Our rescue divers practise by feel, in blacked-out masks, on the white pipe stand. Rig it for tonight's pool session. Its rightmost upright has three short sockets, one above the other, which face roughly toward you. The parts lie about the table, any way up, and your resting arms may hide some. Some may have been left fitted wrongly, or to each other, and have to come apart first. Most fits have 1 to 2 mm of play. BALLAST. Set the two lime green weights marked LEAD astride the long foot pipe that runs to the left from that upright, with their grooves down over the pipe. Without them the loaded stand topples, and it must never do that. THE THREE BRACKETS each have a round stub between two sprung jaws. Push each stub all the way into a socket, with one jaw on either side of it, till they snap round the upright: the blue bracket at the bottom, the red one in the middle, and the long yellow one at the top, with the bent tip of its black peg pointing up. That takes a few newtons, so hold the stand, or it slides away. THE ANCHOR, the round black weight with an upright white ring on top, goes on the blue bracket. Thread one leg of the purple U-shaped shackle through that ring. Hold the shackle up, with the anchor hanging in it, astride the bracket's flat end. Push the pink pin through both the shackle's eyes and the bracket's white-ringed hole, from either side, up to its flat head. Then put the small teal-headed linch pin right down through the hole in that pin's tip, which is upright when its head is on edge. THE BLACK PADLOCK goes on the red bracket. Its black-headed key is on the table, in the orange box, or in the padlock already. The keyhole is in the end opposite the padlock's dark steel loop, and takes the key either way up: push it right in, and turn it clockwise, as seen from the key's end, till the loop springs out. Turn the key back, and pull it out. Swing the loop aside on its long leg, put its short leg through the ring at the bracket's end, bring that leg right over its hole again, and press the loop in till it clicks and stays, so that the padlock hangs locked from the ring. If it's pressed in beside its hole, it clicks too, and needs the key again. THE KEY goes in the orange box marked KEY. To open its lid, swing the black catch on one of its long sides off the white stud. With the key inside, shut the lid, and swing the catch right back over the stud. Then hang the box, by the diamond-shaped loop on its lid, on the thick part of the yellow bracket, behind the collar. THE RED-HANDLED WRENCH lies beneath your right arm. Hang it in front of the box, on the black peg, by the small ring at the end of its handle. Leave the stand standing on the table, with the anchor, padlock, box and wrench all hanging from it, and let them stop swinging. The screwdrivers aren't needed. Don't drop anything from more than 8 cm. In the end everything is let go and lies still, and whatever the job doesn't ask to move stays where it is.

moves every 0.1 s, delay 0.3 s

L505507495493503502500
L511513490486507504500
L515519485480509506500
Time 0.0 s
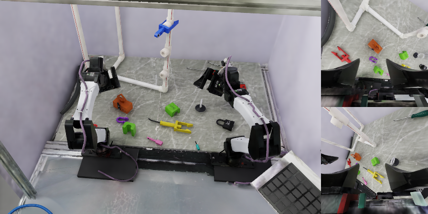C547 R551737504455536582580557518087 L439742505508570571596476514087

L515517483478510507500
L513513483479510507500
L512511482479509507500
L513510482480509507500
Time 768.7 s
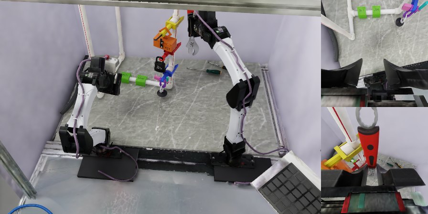C547 R536683543475527593596499526028 L445736497524570568595499468069

R485449449512494508490
R489461459509497507490
R485480468505497503490
R481495474501498499490
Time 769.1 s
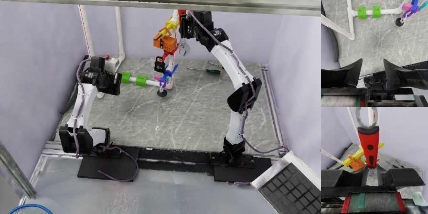C547 R525674530462519591593502538028 L445736497524570568595499468069

R480502478500498497490
R478508477499498496490
R477514478498498494490
R480517482498499493490
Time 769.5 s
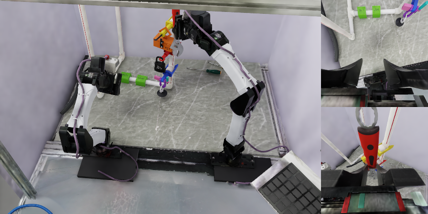C547 R516670521455516588589503545028 L445736497524570568595499468069

R478521482497499492490
R477524482497500490490
R478526485497501490490
R476528485498504490490
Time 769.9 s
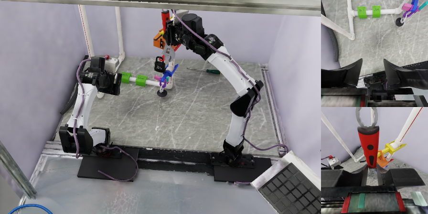C547 R506672513450517585586501551028 L445736497524570568595499468069

R477528487499507491490
R484524492500509493490
R488523501502516496490
R494521510504522499490
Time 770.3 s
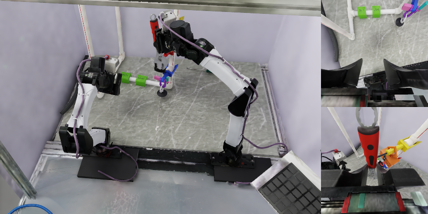C547 R496679506449523583585496553028 L445736497524570568595499468069

R497518515507528502490
R499518515508531504490
R503519513509532505490
R507518510510534506490
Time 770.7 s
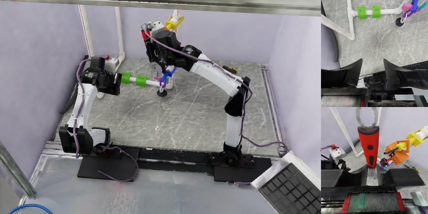C547 R489687504459524588589491544028 L445736497524570568595499468069

R512518506510534507490
R514518502511535507490
R518521497510534507490
R520521494509533506490
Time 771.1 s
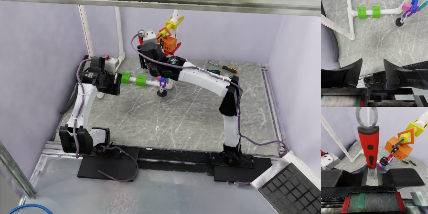C547 R486695506481515597598492521028 L445736497524570568595499468069

R521517494507527504490
R524511500506522502490
R526507505504517500490
R526504508503515498490
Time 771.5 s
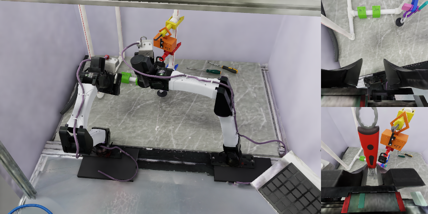C547 R486701504504507600600500496028 L445736497524570568595499468069

R523502507501512496490
R521501507500509495490
R521503509499508493490
R521503512499507492490
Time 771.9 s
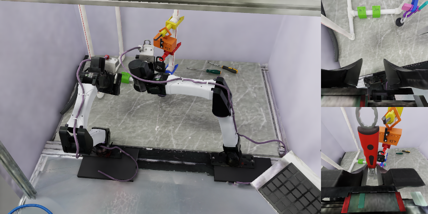C547 R488702505513503599599507487028 L445736497524570568595499468069

R521503512499506492490
R520504511499505492490
R518503507499504492490
R516501504498503492490
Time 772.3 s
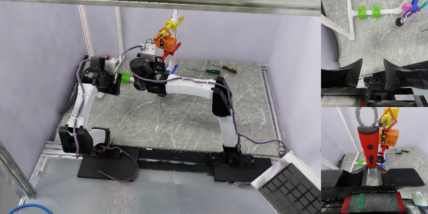C547 R489702507516502599598508484028 L445736497524570568595499468069

R515498502498503493490
R515497502498503493490
R515497502498503493490
R515497502498503493490
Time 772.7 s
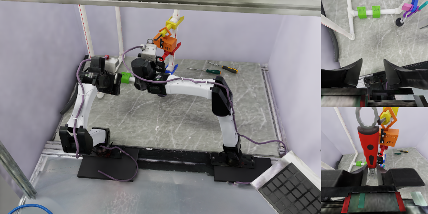C547 R490704508517502599598507483028 L445736497524570568595499468069

R514497502498503494490
R513496500499502495490
R510495499499502496490
R507493497
R505495498
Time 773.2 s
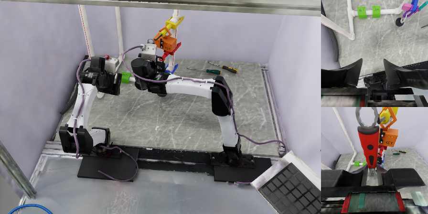C547 R492705509518503598598502481028 L445736497524570568595499468069

R502498499
hold
R499498500
R499498500
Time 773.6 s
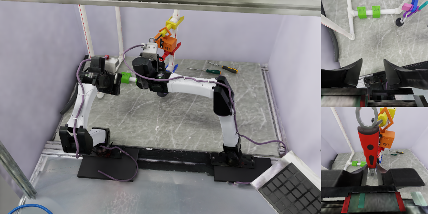C547 R494704509519503598598499481028 L445736497524570568595499468069

R499499500
hold
R498501500
R498501500
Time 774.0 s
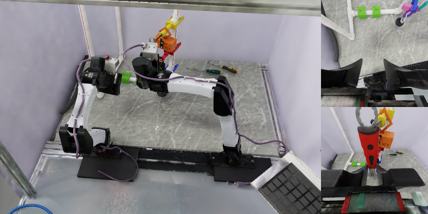C547 R494703509520503598598500480028 L445736497524570568595499468069

R498501500
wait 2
R499504501
R500506502500500501490
R501508503
R501510503
R501510503
R501511502
R501510502
R501509501
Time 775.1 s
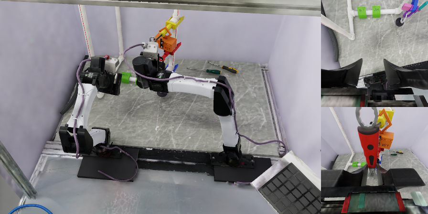C547 R494703509520502598598502480028 L445736497524570568595499468069

R501509501
R501509501
R501508501
R501503501
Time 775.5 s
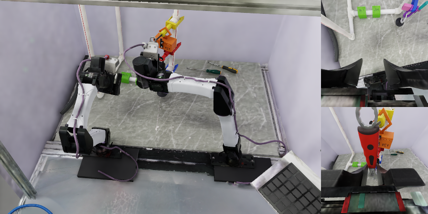C547 R494703509520502598598502480028 L445736497524570568595499468069

hold
R500497500
R500497500
R499498500
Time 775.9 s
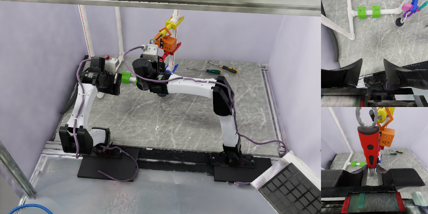C547 R495706509521503598598500479028 L445736497524570568595499468069

hold
hold
hold
hold
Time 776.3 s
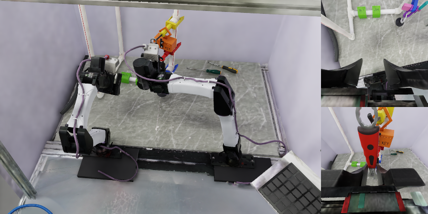C547 R495705509520502598598501480028 L445736497524570568595499468069

hold
hold
R501501502
R502502504
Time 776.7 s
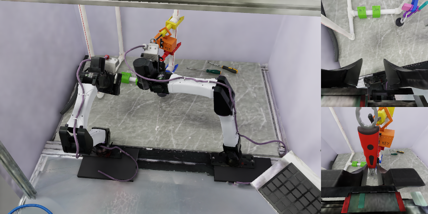C547 R495705509520503598598501480028 L445736497524570568595499468069

R503502505
R503502506
R503501506
R503500505499500500490
R503501505
R504502505
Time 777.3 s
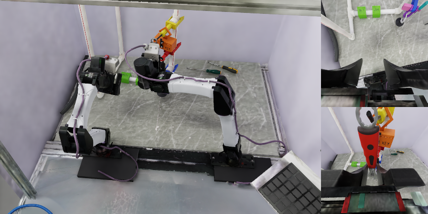C547 R495706511520503598598502480028 L445736497524570568595499468069

R504502506
R504502506
R503502504
R502501501
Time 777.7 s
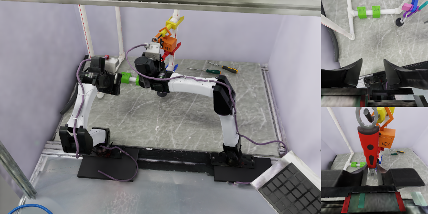C547 R496706513520504598598502480028 L445736497524570568595499468069

hold
R501498499
R501497499
R501497499
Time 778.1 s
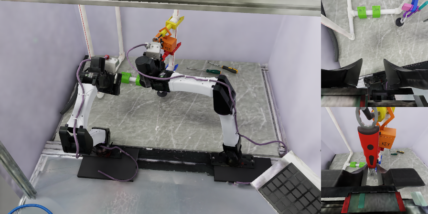C547 R497707514520504598598501480028 L445736497524570568595499468069

R501497499
R501498499
hold
hold
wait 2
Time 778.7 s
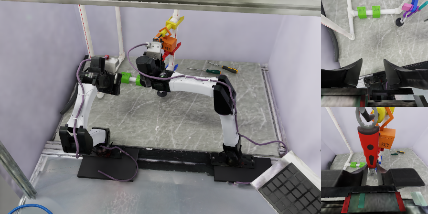C547 R497707514520504598598502480028 L445736497524570568595499468069

R501502502
R502504505
R504505507500503499490
R505504510500506500490
R504502509500506500490
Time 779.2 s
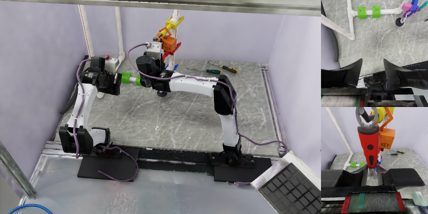C547 R497707514520504598598501480028 L445736497524570568595499468069

R504503509500508500490
R503504509500511500490
R502506509500511500490
R501511509500510499490
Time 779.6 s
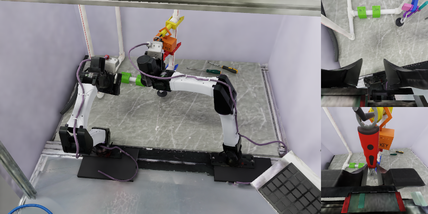C547 R499707516522504597597501478028 L445736497524570568595499468069

R503514507500508498490
R502512506500506497490
R500512505500505497490
R499512504500504497490
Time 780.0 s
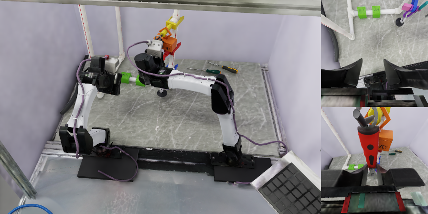C547 R500707517528504596596503472028 L445736497524570568595499468069

R499512504500504498490
R499513504499504498490
R499513504499504497490
R499512504499504497490
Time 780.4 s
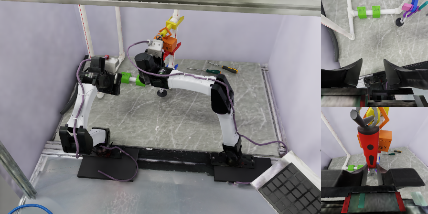C547 R500706518528503596596503472028 L445736497524570568595499468069

R498508503499503498490
hold
hold
hold
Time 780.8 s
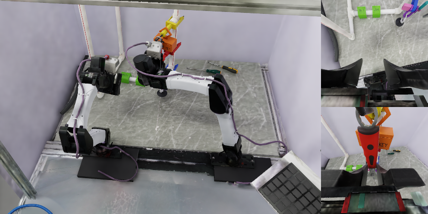C547 R500709518532503595595502468028 L445736497524570568595499468069

hold
hold
hold
hold
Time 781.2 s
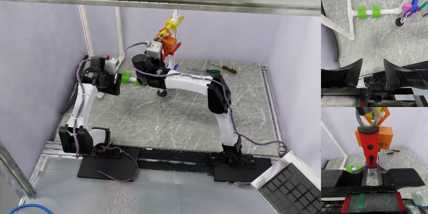C547 R500709518533503594594502467028 L445736497524570568595499468069

hold
hold
hold
R499501500500499499530
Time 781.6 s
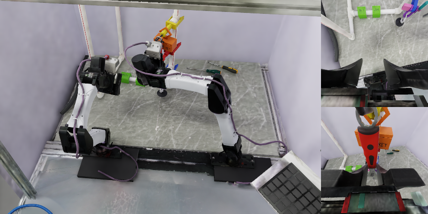C547 R500709518533503594594502467028 L445736497524570568595499468069

R499501500500499499530
R499501500500499499528
R499503500
R500504499
R501505499
R501505499
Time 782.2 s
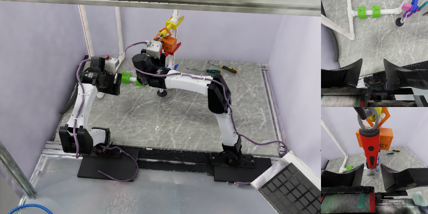C547 R500708519533503595595502467057 L445736497524570568595499468069

R501504499
hold
hold
hold
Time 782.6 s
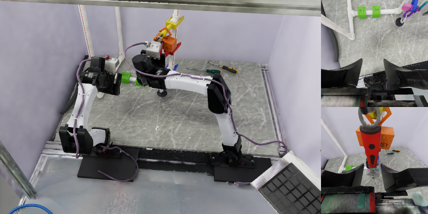C547 R500710519532503595595501468057 L445736497524570568595499468069

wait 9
R495498486500494501500
R489498472500489500500
R491497473500489501500
R489493466500486502500
R493493466499485503500
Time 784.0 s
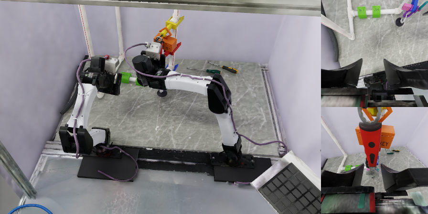C547 R500712517530504595595498470057 L445736497524570568595499468069

R509502473495487502500
R521506480492489502500
R532512488489491501500
R539519490486492499500
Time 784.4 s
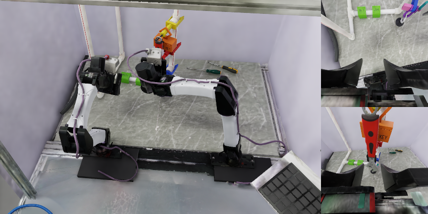C547 R499711507517505598599499483057 L445736497524570568595499468069

R539524492485493498500
R540527492484493497500
R540528491484492497500
R540528490484492497500
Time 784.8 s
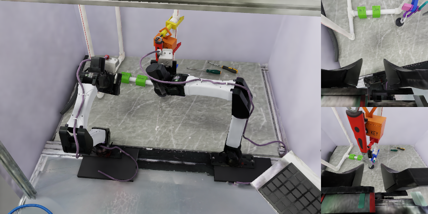C547 R510712503509515599600500491057 L445736497524570568595499468069

R528521492488494498500
R526519493488494499500
R527521492487493498500
R533525492485492497500
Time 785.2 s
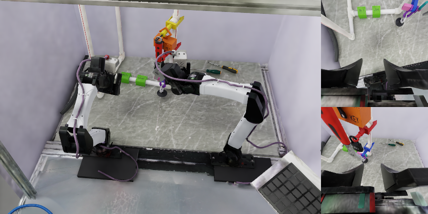C547 R524718501503528596600497497057 L445736497524570568595499468069

R539523491485492497500
R538521490485491497500
R530521490486491497500
R529523490485490496500
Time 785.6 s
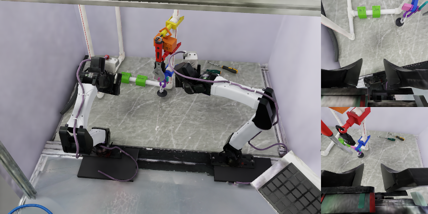C547 R535722499499539592600498502057 L445736497524570568595499468069

R529524490485489496500
R522521492487490496500
R524520490487490496500
R523519490487489497500
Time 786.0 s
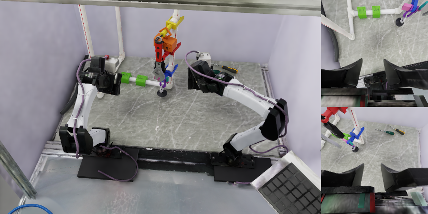C547 R548727497495549587600498507057 L445736497524570568595499468069

R517518492489490497500
R519516493489491497500
R513514493490490497500
R514514495491490498500
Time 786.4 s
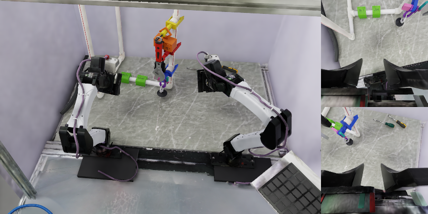C547 R559731495493558581599498510057 L445736497524570568595499468069

R511511496493492498500
R506509496494492499500
R503507497495492499500
R504507498495493499500
